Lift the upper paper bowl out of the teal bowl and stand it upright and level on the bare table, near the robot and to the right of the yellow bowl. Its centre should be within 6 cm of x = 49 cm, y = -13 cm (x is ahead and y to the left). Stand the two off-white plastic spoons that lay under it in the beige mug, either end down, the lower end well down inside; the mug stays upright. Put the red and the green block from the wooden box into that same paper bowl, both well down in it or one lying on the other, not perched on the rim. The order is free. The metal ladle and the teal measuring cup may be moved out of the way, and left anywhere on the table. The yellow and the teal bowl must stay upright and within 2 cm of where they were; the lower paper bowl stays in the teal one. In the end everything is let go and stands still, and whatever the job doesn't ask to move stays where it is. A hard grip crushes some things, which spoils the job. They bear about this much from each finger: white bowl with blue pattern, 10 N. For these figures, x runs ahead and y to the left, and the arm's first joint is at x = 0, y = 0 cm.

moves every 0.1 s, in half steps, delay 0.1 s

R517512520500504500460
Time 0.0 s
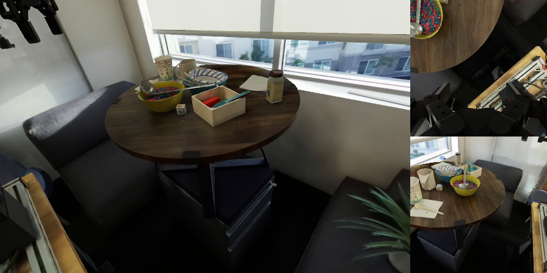C537 R412514371498600501507501400085

R534524540500508500460
R563546576500514500460
R588564605500518500490
R608578630500522500464
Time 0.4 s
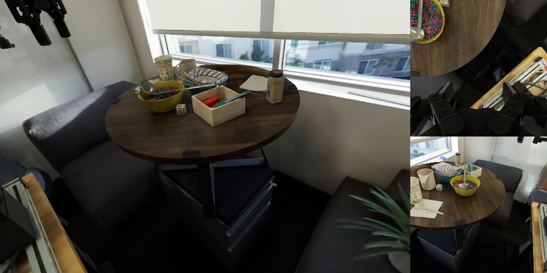C537 R415517375499600501504501400069

R620588644498526498479
R627594653498528498494
R630598659498528498495
R632600661498528498500
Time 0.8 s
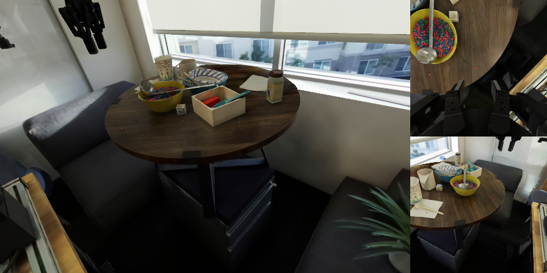C537 R429526391499600501494500400041

R632602661500528500500
R630600657500528500500
R625598654500528500500
R608584632500524500500
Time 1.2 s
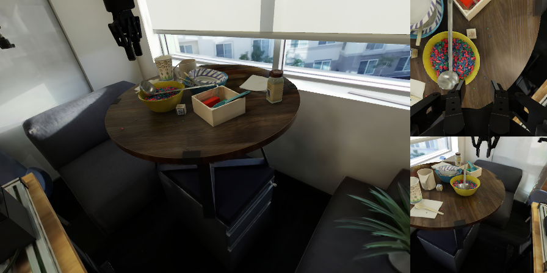C537 R445537410500600500482500402040

R589572610500520500500
R561552576500514500500
R537534547498508500500
R520520525
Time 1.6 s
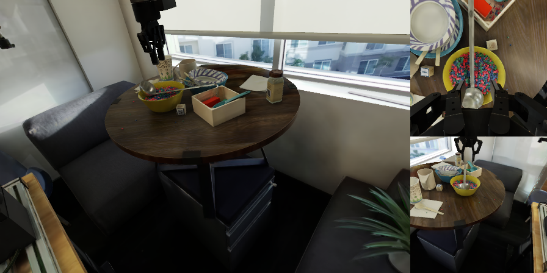C537 R457546424500600500474500403040

R508512513
R503508506
R500506502
R498504500
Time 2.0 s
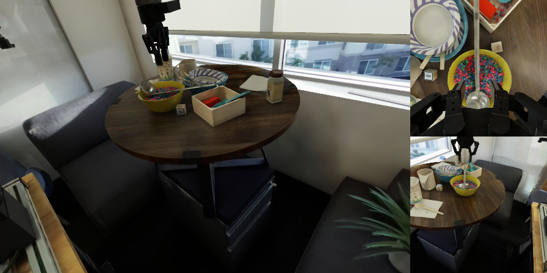C537 R459547426500600500473500404040

hold
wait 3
R502524500
R506546501
R508586501
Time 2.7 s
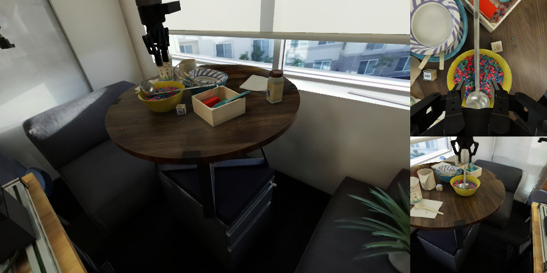C537 R459549426500600500473499404040

R512616502
R510632501
R508638499
R506622499
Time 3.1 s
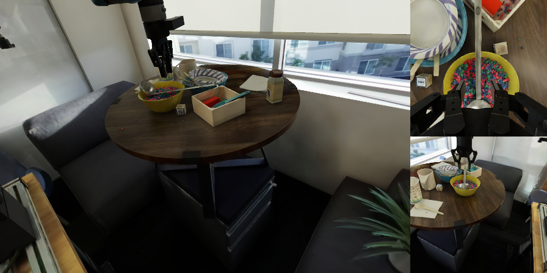C537 R460560427500600500473500404040

R504602497
R502572498
R502546498
R499526496
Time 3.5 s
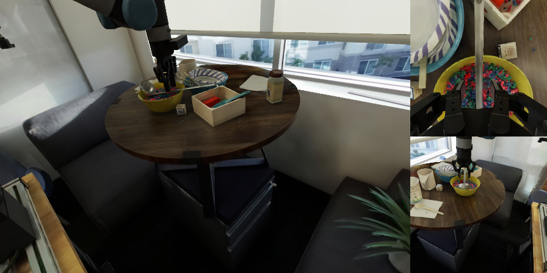C537 R460573427500600500473500404040

R499514496
R499508496502500500460
R500504498502500500460
R502502498502500500460
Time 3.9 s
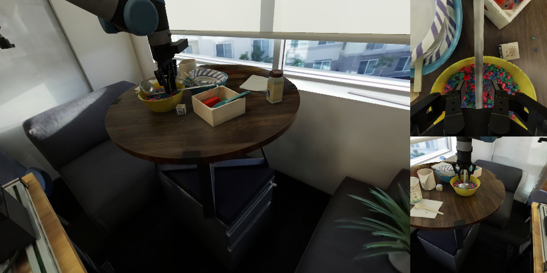C537 R460575427500600500473500404040

hold
R500500500500500500469
R500498500500500500484
R500498500500500500488
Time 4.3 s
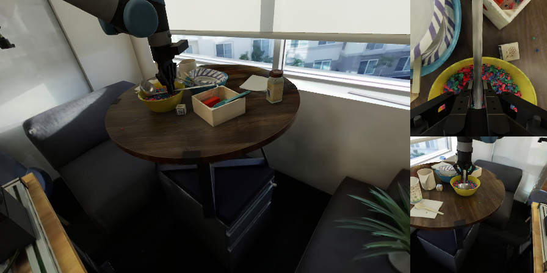C537 R460575427500600500473500404012

R500498500500500500488
R500466500500500500488
R500436500
R485402496500508500490
R473378492500514500490
R430396478502536500490
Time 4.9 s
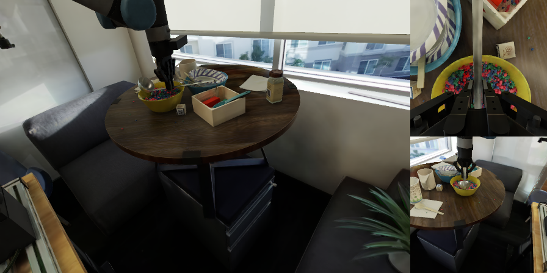C537 R459568426499600500471500404012

R390420463504554501490
R345452450505576503490
R313476438505590503490
R298498432505596505490
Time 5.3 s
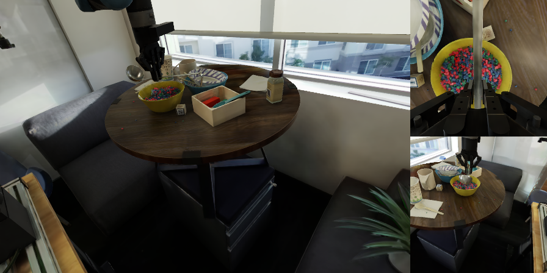C537 R448560422499600501453500411012

R292512431505600505490
R324552441505584505490
R356586452503568504490
R404622467502546502490
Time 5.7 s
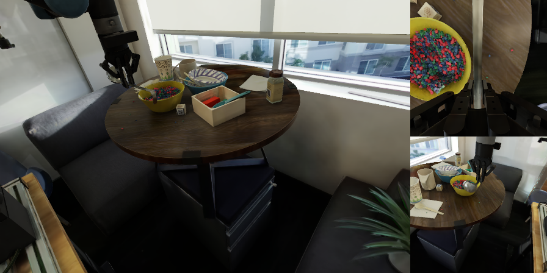C537 R425562414497600503423500436012

R441646482500528502490
R468636490500514500490
R483620496500508500490
R490582499
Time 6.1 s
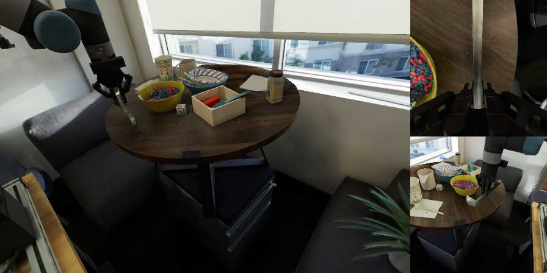C537 R416577411497600504414500448012

R494552499
R496528501
R498514500
R498506500500500500522
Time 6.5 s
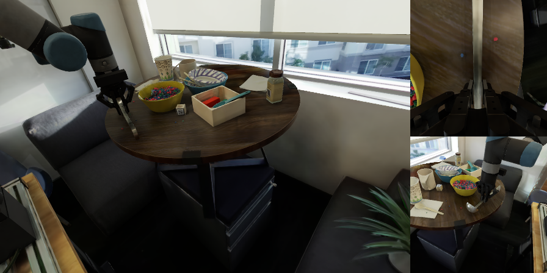C537 R416585411497600504414500450012

R498504500500498500522
R498502500500498500522
R498502500500498500522
R500500500500500500519
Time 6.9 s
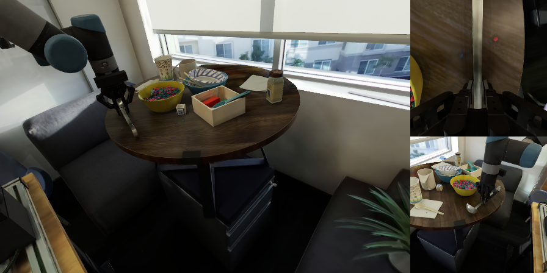C537 R415585411497600504414500449030

hold
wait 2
R500472500
R500446500
R504398501
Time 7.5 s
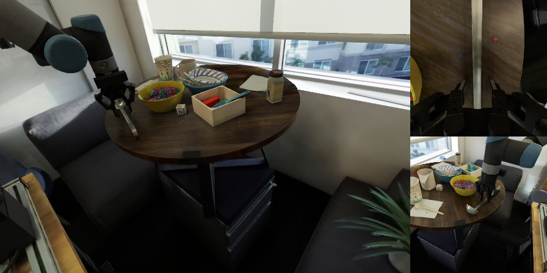C537 R415585411497600504414500449034

R509356505
R537346515507502491490
R562348525510502484490
R609382541517504475490
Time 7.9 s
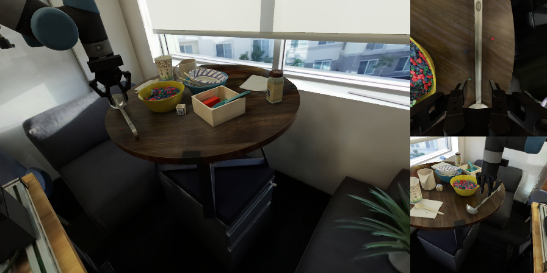C537 R416571412498600505414500449034

R645416554523506466490
R675448566527506460495
R694470571530508455500
R705482575532508453500
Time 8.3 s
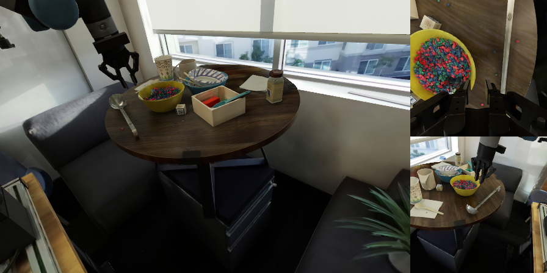C537 R431560417510599513414515452024

R709490577532508453500
R705492574532508453500
R698494572532508455500
R668494561527506462500
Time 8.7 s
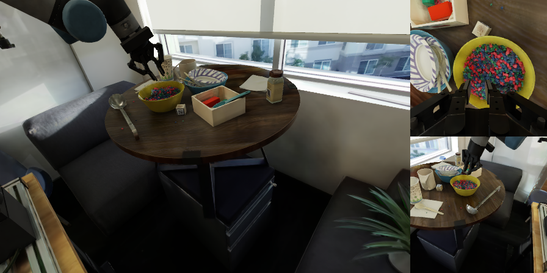C537 R455559427529593525417537458024

R641496550522504469500
R596496533515504478500
R562496521510502486500
R534496511505502493500
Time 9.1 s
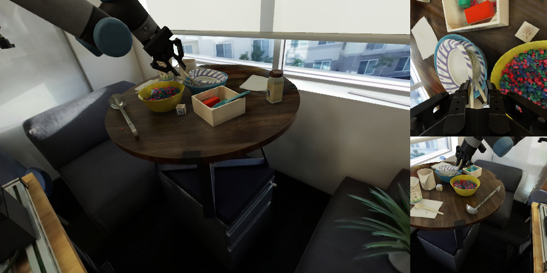C537 R473559433542584533423553464024

R519496505
R510498503
R508498501
R506498501
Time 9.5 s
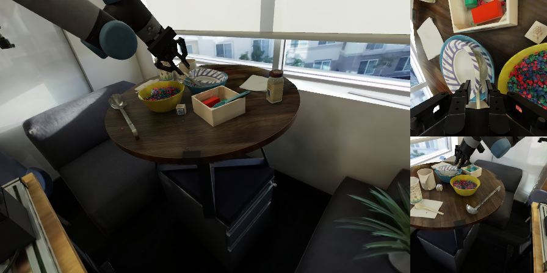C537 R475559434543584534423554465024

R504498499
hold
hold
hold
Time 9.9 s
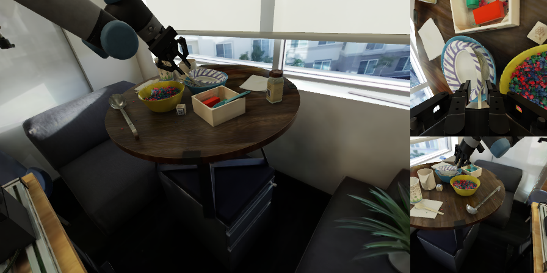C537 R476559434544583534423554465024

hold
R507516507
R516534514
R525548521
R530558526
R530558524
R525554523
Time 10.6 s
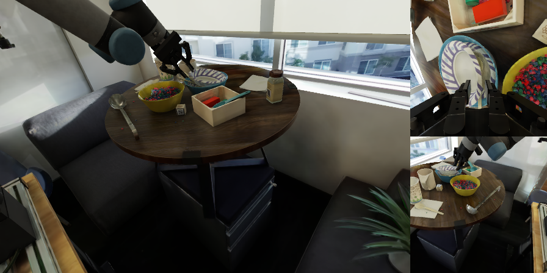C537 R479564436544584534423554465024

R523548521
R521542519
R514530514
R509520509
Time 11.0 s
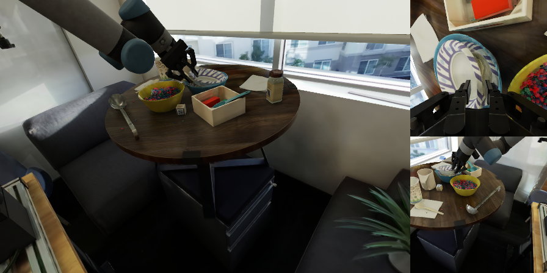C537 R482569438543584534423554465024

R503512506
R501506504
R500504502500498498489
R498502502500498498489
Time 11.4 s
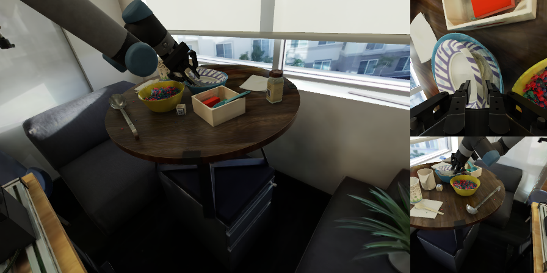C537 R482571439543584534423554465024

R498500502500498498489
R498500500
R498500500500500500495
hold
